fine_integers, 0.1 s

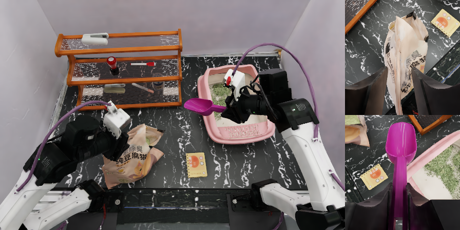R 236 -159 283, 43 68 -59, 85 -52 3, 20. L 144 174 253, 60 -54 -59, -69 -72 -4, 40. Camera -166 10 934, 51 1 -86, 0 -100 -1
23590,-15851,28287,-21511,-12296,-11138,2045,14423,17433,25258,23648,-9776,12175,4042

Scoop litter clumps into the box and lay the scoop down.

22133,-16675,28214,-20900,-12781,-10469,0,14629,17636,24777,23856,-9829,12226,0
